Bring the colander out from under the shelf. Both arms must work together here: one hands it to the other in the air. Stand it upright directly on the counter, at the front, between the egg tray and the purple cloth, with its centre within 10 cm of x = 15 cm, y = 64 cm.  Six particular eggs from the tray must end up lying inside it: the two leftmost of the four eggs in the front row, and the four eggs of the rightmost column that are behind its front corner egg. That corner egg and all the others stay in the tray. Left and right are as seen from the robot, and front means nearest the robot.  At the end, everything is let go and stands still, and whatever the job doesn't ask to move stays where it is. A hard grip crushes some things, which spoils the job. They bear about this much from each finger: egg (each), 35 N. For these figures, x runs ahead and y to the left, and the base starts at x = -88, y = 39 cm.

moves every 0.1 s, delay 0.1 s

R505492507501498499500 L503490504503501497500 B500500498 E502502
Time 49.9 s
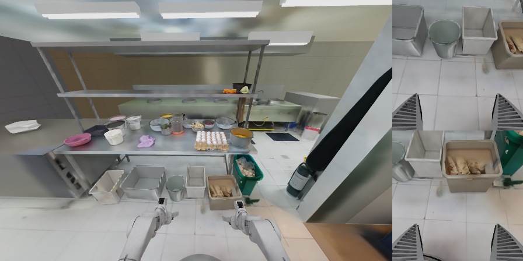C527 R561717349498587549600501501119e553611232 L454713354503585552600496499119e440611233 E500527

R511484513502497498500 L506480508506503495500
R521469526503494495500 L508466513509505492500
R528459535504492493500 L510457516512506489500
R534452541506491492500 L511451518514507488500
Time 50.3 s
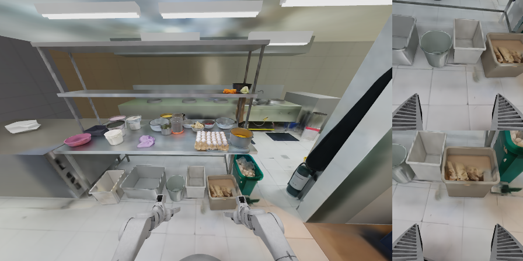C527 R566709355499586551600497507119e558611234 L457703358514579560599487494119e436610229 E500527

R534451541506491492500 L513449518515508487500
R534451541505491492500 L513447519514507487500
R534451541505491492500 L512446519513507487500
R534450541506491492500 L513445520511506487500
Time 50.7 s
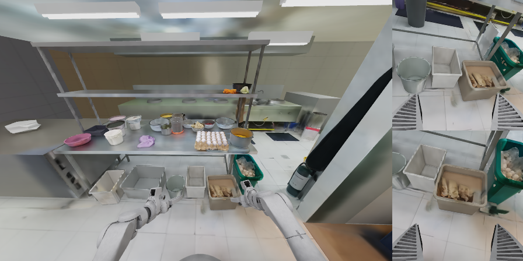C527 R578690371500582557597487519119e572612243 L463682366535561571593471480119e429607224 E500527

R533449540506491492500 L511445521510505488500
R532448539505492493500 L512443522509505488490
R531447539504492493500 L510443522507504488490
R529445538504493494490 L510443521504503488489
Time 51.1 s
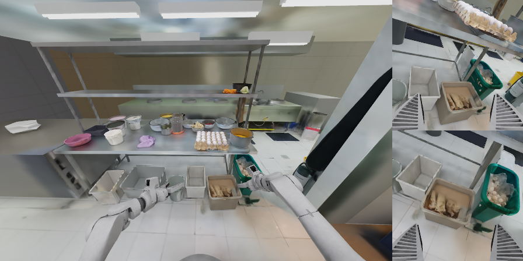C527 R590671386500578563592476530119e587607253 L468660374550543575585458468111e426607227 E500527

R529444536503494494490 L510443521502503488493
R526443534503494494487 L510442521501502488487
R526441534503494495492 L509442521500502488491
R524440531502496496484 L510442521498502488487
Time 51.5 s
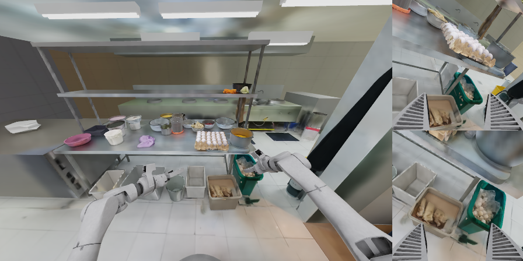C527 R600649400499576565587468537102e600599266 L471637382559532574575444465093e426608236 E500527

R522436530501497496488 L509442522498502489491
R520434529501497497480 L510442521498501489486
R521431529501498497486 L509443521498501489491
R519436525501499497482 L510447518498502490489e497493536
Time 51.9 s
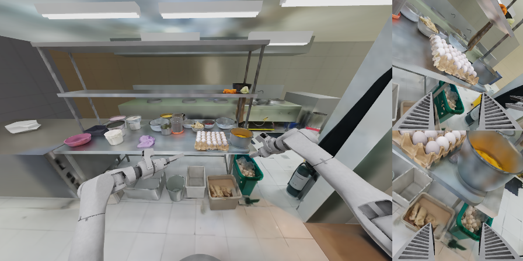C527 R607626411499576565583465543075e609585279 L474616390564526572565431467073e428608251 E500527

R518438524502499498489 L508452517498502491493e480488527
R513453518501499499490 L499470513498500495493
R510465514 L497480510499499497500
R506481508 L500489505
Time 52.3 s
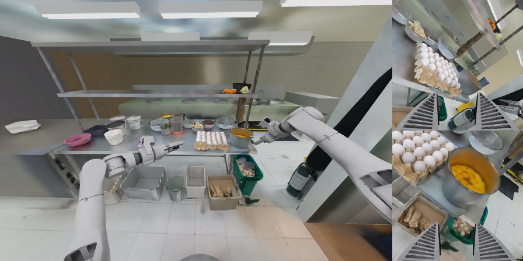C527 R611607418499576565582463544056e613573289 L477599395568519570555424467061e425605261 E500527

R504491504 L499497502e493497502
R502498500 Le494498500
R502499500 L499502500
hold
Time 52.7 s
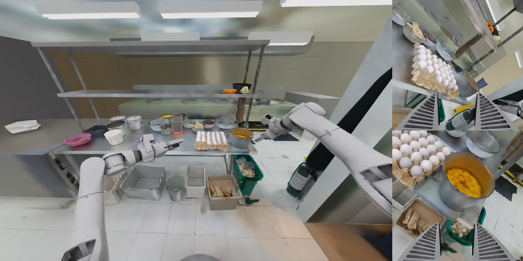C527 R612604420499575566582463544055e613570291 L477597396568519570555423467061e424605262 E500527

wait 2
B505499502
B510498503
B515498504
B519497504
B520497505
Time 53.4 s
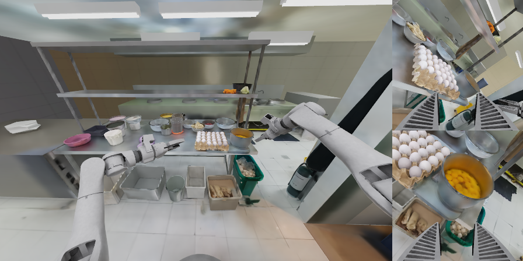C527 R612603419499575566582462544055e612570290 L476596395569519570555423467061e423604261 E500527

B521496505
B521496505
B521496505
B521496505
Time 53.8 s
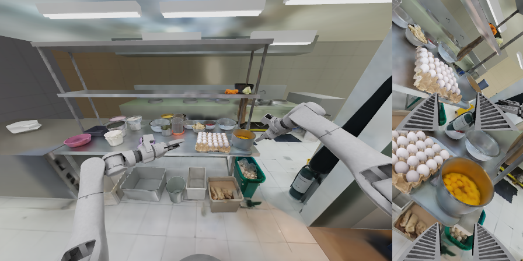C527 R609600421499575566582462544055e610566292 L474593397568519571555423467061e421601263 E500527

B521496505
B521496505
B521496505
B522496505
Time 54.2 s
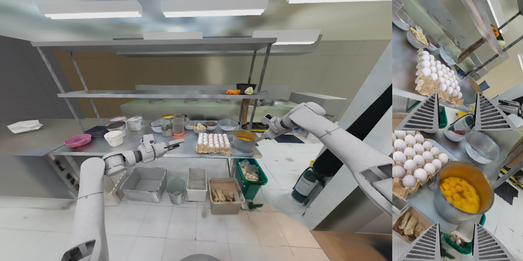C527 R612603419499575566581462544055e613569290 L476596395568519571555423468061e424604260 E500527

B522496505
B522496505
B521496505
B521496505
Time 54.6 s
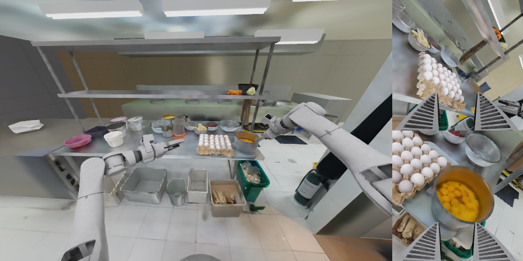C528 R611600418499575566581462544055e612566289 L475593394568519571555423468061e423601259 E500527

B521496505
B521496505
B521496505
B521496506
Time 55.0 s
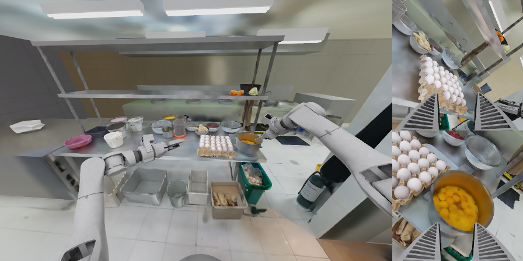C527 R608608420499575566581462545055e609574291 L472601395568519571555423468061e420609261 E500527

B521496506
B521496505
B521496505
B521495505
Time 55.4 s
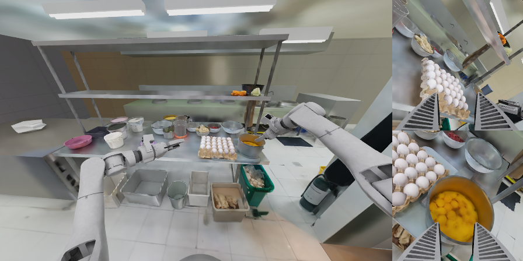C527 R611599421499575566581462544055e612566292 L476592397568519571555423468061e423600262 E500527

B521495505
B521495505
B521496505
B521496505
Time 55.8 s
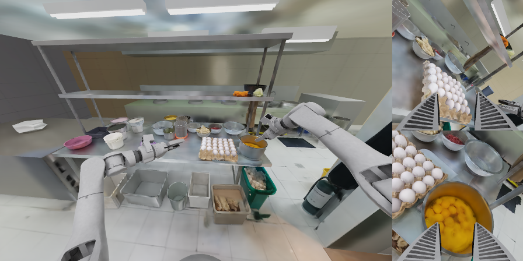C526 R610602420499575566582462544055e610568291 L475595397569519570555423467061e421603263 E500527

B521496505
B521496505
B522496505
B522496505
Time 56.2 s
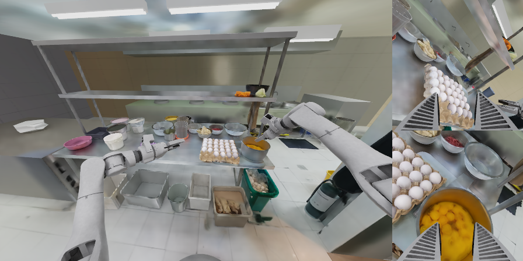C527 R613604422499575566581462544055e614571293 L477598398568519571555423468061e424606263 E500527

B522496505
B521496506
B521496506
B521496505
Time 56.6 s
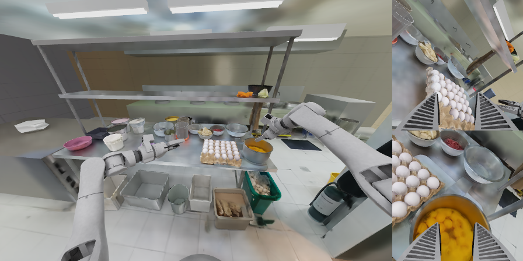C527 R609606415499575566582462544055e609573286 L473599392569519570555423467061e420607258 E500527

B521496505
B521496505
B521496505
B521496505
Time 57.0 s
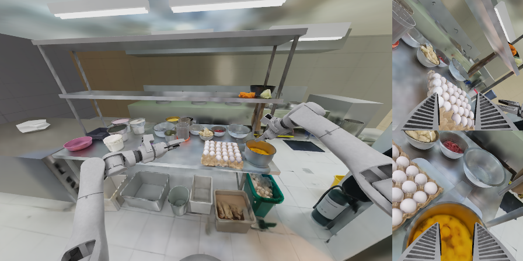C528 R611604418499575566582462544055e611570289 L475597395569519570555423467061e422605261 E500527

B521495505
B521495505
B521495505
B521496505
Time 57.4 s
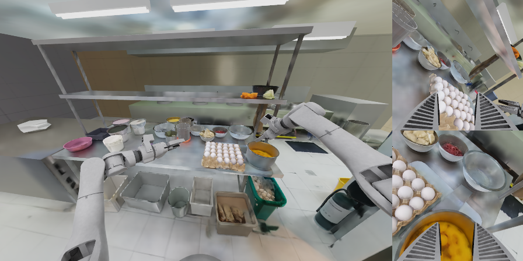C527 R614604421499575566582462544055e614570292 L478597397568519571555423467061e425605263 E500527

B521496506
B521496505
B521496505
B521496505
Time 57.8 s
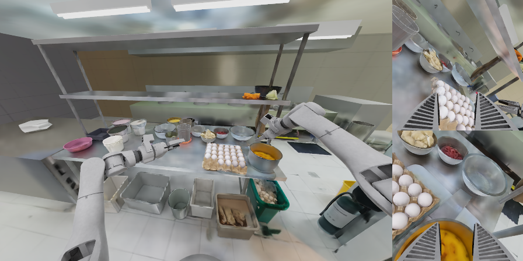C527 R614602417499575566582462544055e613568288 L478595394569519570555423467061e424603260 E500527

B521496505
B521496505
B521496506
B521496506
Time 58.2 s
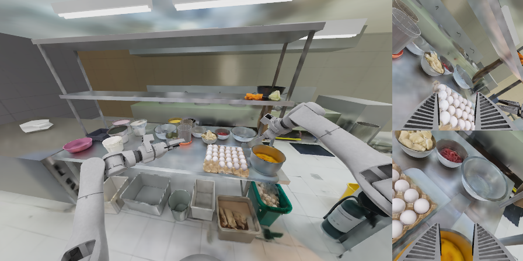C527 R611605418499575566582462544055e612572289 L476598394568519571555423467061e422606260 E500527

B521496505
B521496505
B521496505
B521496505
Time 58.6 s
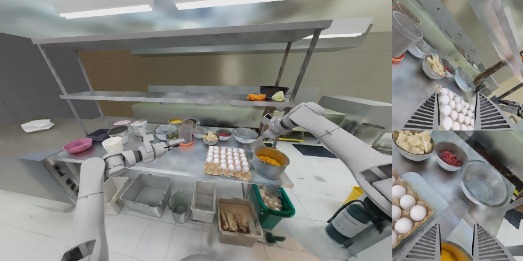C527 R612603418500575566582462543055e611570289 L476596396569519570554423467061e422604262 E500527

B521496505
B521496505
B521496505
B521496505
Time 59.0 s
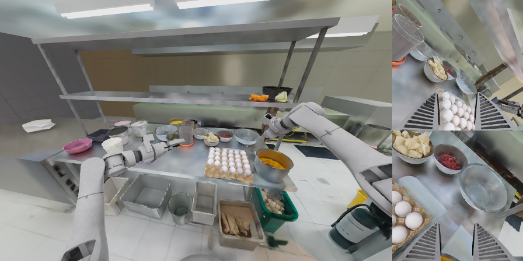C528 R611604417500575566582462543055e609570288 L475597395569519570554423467061e420605262 E500527

B521496505
B521496505
B522496505
B522496505
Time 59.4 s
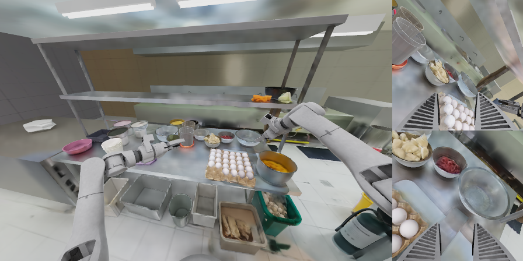C527 R613598425499575566582462544055e613565296 L477591401568519571555423467061e424599267 E500527

B522496505
B521496505
B521496506
B521497506
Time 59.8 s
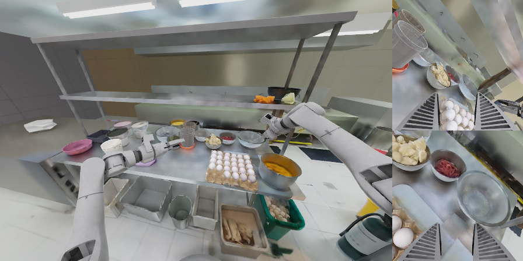C527 R613603419499575566582462544055e613569290 L477596396569519570555423467061e423604262 E500527

B521497505
B521497505
B521497505
B521497505
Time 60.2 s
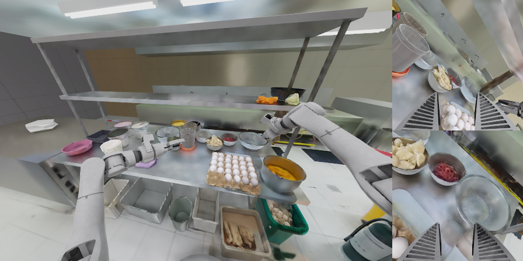C527 R610602420499575566581462545055e611568291 L475595395568519571555423468061e423603260 E500527

B521497505
B521498505
B522498505
B522498505
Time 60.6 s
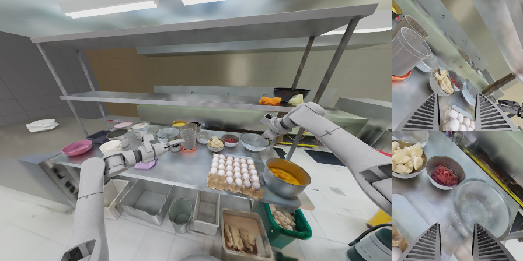C527 R612602420498575566581462545055e613569291 L476595395568519571555423468061e424603260 E500527

B522498505
B522498505
B521498505
B516499504
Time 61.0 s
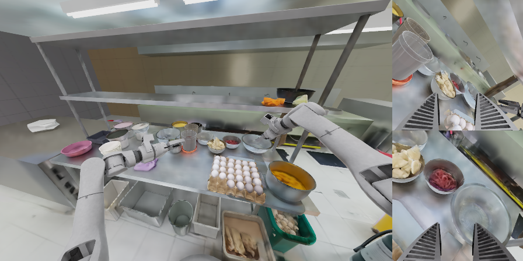C527 R611603420499575566582462544055e611570291 L475596397569519570555423467061e422604262 E500527

B512500502
B507501501
hold
hold
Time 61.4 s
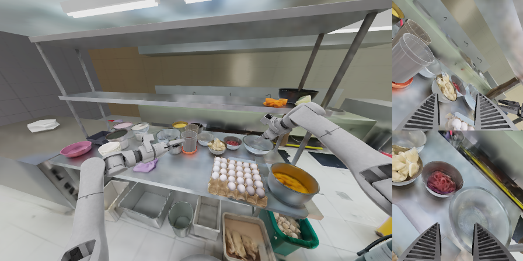C527 R616603420499575566581462545055e617569291 L480596395568519571555423468061e428604260 E500527

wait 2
R499513507
R499525515
R496543524
R495554530
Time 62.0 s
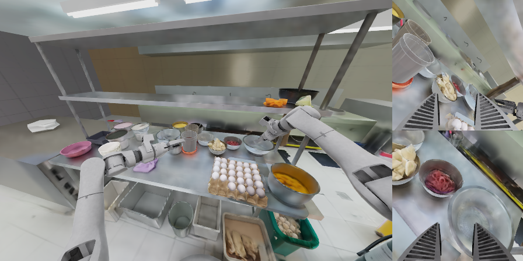C527 R616609424499575566581462544055e614571292 L480596395568519571555423468061e428604260 E500527

R493545525
R493529518
R496513510
R497504504
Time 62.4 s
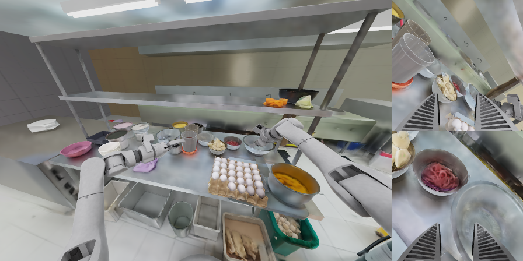C527 R615625432499575566581462545055e606575296 L480596395568519571555423468061e428604260 E500527

R499499502
hold
hold
hold
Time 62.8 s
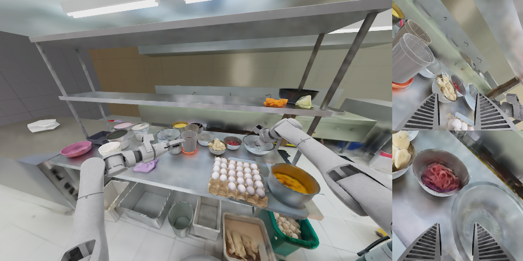C527 R615625433499575566581462545055e605575297 L480596395568519571555423468061e428604260 E500527

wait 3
R499509508500500499500
R499519516
R497523522
R497524525
R496519521
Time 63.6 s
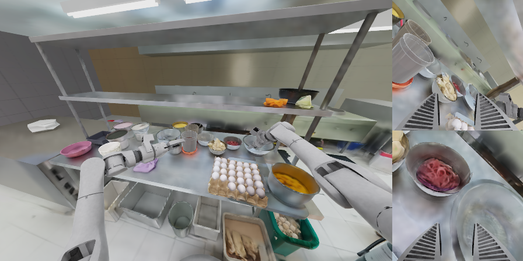C527 R615634439500575566581461545055e599575302 L480596395568519571555423468061e428604260 E500527

R496515517
R498507510501500500460
R498500504500500500460
R499499501500500500466
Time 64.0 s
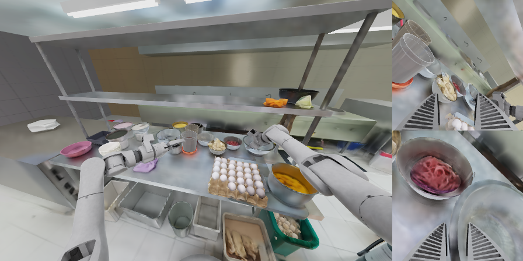C527 R614639445500575566581461544022e593572307 L480596395568519571555423468061e428604260 E500527

R499499500500500500489
R500500500500500500492
R501500500500500501493
R501501499500500501493
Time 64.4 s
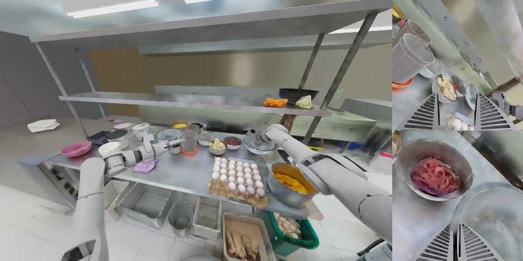C527 R614639445500575566581461545008e592571307 L480596395568519571555423468061e428604260 E500527

hold
hold
hold
hold
